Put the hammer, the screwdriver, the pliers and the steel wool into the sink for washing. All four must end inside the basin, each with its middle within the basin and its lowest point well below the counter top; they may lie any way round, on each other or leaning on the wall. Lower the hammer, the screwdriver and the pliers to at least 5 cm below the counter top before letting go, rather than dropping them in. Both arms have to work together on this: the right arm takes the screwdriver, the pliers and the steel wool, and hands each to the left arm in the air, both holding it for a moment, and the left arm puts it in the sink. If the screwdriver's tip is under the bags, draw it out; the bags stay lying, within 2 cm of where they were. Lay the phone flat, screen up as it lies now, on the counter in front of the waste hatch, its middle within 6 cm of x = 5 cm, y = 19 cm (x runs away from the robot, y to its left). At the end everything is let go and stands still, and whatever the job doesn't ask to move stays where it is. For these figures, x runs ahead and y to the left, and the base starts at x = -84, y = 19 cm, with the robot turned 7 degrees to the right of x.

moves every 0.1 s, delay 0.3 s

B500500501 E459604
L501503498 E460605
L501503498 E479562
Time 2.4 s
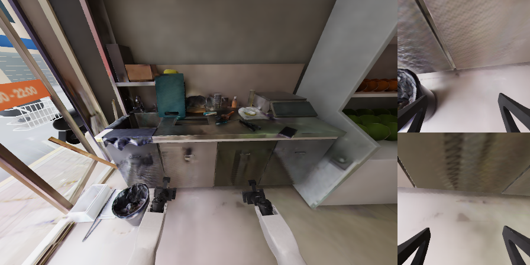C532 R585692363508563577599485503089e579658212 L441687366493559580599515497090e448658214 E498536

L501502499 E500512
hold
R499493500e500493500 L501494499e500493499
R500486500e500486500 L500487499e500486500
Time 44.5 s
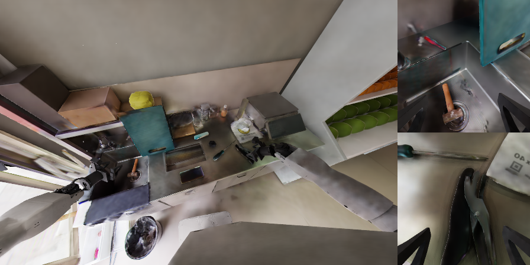C552 R590679344459581542571500571088e657609227 L370666317524551583596501472089e360566190 E492552

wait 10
R496507508496501496500
R492515516492501492500
R491520521493501492500
R491522522495501494500e482515530
R495523515497501496500e486510521
R499519509
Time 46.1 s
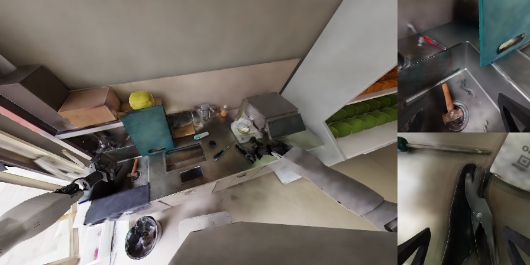C552 R588684347464586536571500571088e654612231 L370666317524551583596501472089e361566190 E492552

R502510504501501499460
R503503502501501499460
R501500500500500500460
R500500500500500500460
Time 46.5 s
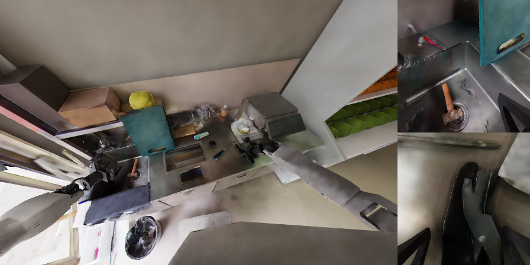C552 R586692350467588533571501570082e650615237 L370666317524551583596501472089e361566190 E492552

R500500500500500500460
R500500499500500500460
hold
hold
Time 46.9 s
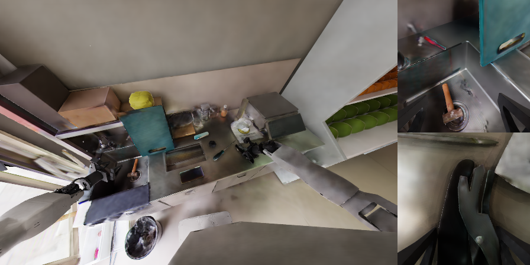C552 R587693350467588533572501570071e650616237 L370666317524551583596501472089e361566190 E492552

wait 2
R503494491 L508495499500501497500
R505488482 L516492499501503494500
R506470476504500504490 L527487499502505491500
R508451478509500508490 L532484500502506489500
R497436483512499514490e532459469 L538481499502507487500
R484431482512497519490e528462470 L540479500503507486500
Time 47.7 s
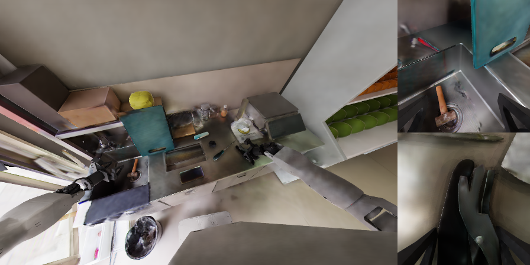C552 R587690344465587534572502570071e653613232 L376664316531548582595493469089e361566190 E492552

R480443483509497517490e520470476 L524486500502504492500
R459451482505495520490e507490483 L524486500502504492500
R440461480500493523490e494509491 L533482500502506488500
R429468482497491524490 L540478500503507486500
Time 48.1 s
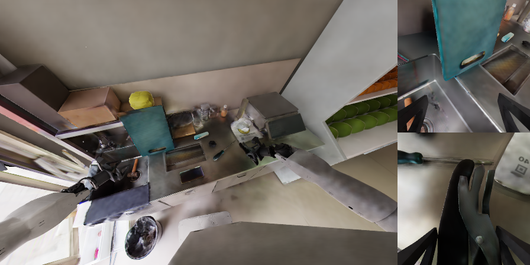C552 R586672341452576544571505570071e659607225 L391658316546539580589478459089e361567190 E492552

R429472488497492523490 L543478501503507485500
R430470492497493522490 L543479500503507485500
R430467494498493523490 L543479501503507485500
R430466494498493524490e462539507 L543479500503507485500
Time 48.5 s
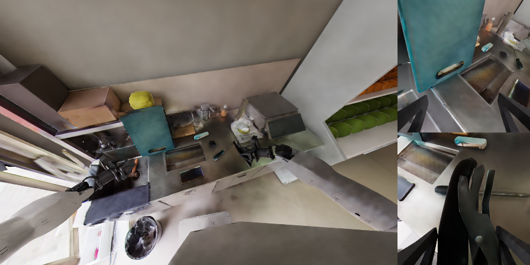C552 R565663333430562536561524576071e657609222 L402653315557529577581466453089e361568190 E492552

R429467492497492524490e457540507 L543479501503507485500
R428469491496492524490 L543479501503507485500
R427467491496492524490 L543478502503507485500
R429466491497493524490 L543478501503507485500
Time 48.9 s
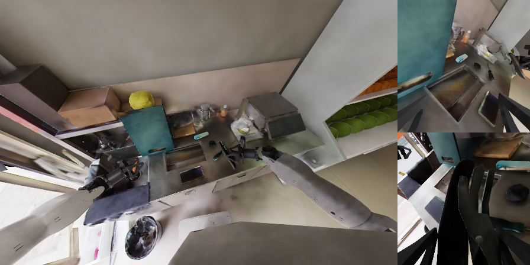C552 R536654328411538524541545579071e643624224 L421646314570511570565451443089e363575190 E492552

R431467490497493524490 L544477501503507485500
R434467492496493524490 L544477501503507485500e515535501
R458475496498495516490 L527485502502504491500e511524499
R459475496498495515490 L526486501502504490500
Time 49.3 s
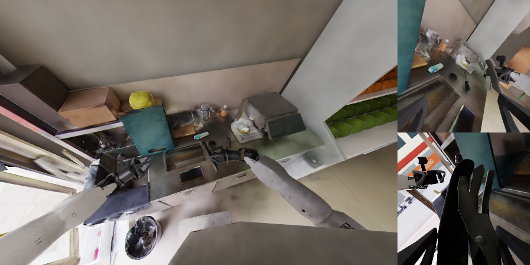C552 R508645322401510512516560579071e626637227 L438638314577493563548441435089e366585192 E492552

R475481498499497511490e472510503 L518498495499504494500
R461478497498496514490e460514504 L519491500501503493500
R447474489497493519490 L525487500502504491500
R459478493498495515490 L518490500501503493500
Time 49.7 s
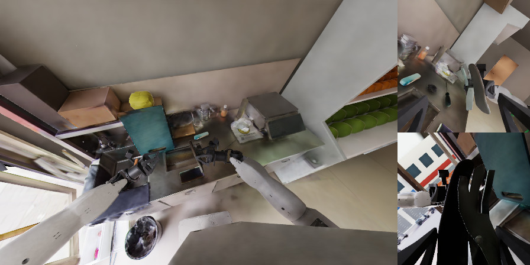C552 R492640320400492506500564577071e610645229 L449632314580481557535438430089e370594193 E492552

R470478496499497512490 L515490501501502495500
R477479498499497511490 L514491501501503495500
R485485501499498507490 L509492501501502497500
R492488501500499504490 L504494503
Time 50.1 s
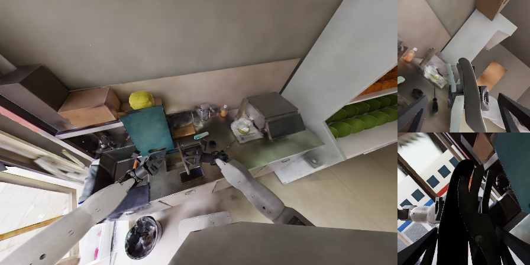C552 R475634315403474500482565574071e596649230 L456630313579472554527436428089e373600194 E492552

R499488499500499503490 L500498501
R502491501 L499498501
R502491501 L499498501
R501492501 L499498501
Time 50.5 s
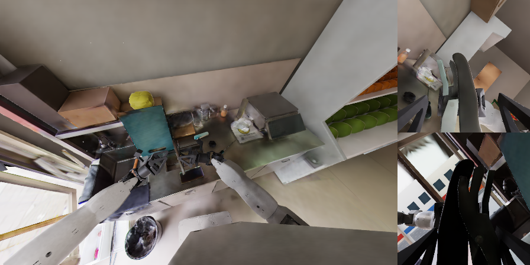C552 R471633315404471499479565573071e592650231 L459628314580470552523436427089e374602194 E492552

R501493500
R501494500
R501496500
R500498500
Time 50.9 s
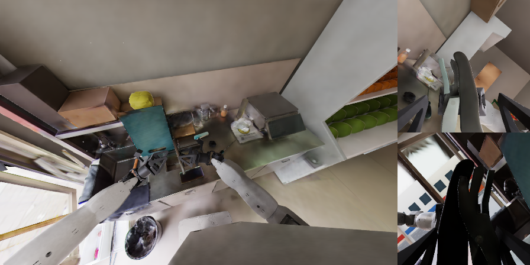C552 R472632315405469499478565572071e592650231 L459628314580470552523436427089e374602194 E492552

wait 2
L509496507
L518493513
L526488519
L532486520
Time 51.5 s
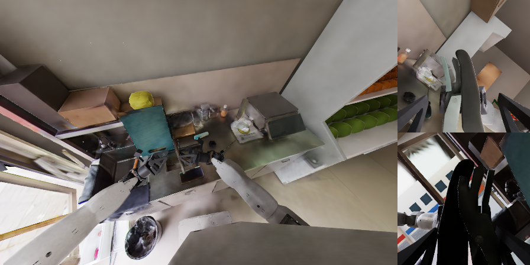C552 R472631315405469499477565572071e592650231 L459628314580470553524435427089e375604195 E492552

L529487518
L524488516
L513493509500501499460
L505496503500501500460
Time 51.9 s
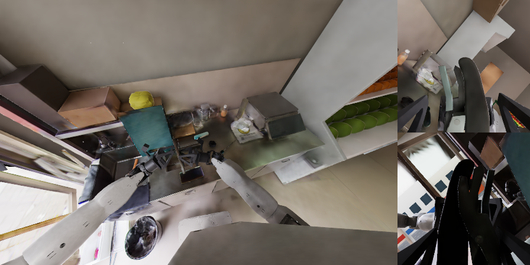C552 R472631315405469499477565572071e592650231 L469625322579470553524435428089e378609200 E492552

L502499500500500500460
L501499500500500500460e503502497
L501499499500500500460
L500499500500500500460
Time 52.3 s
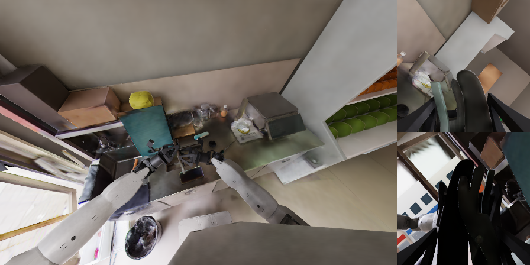C552 R472631315405468498477565572071e592650231 L472623325579469552523436427062e380612203 E492552

hold
hold
hold
hold
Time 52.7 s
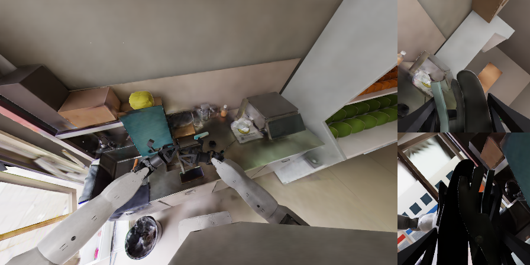C552 R472631315405469498477565572071e592650231 L472623325580470552523435427062e381612202 E492552

R500499500500500500519
R500499500500500500519
R500499500500500500518
L500496500500500499460
L500496500500500500460
L500495500500500500460
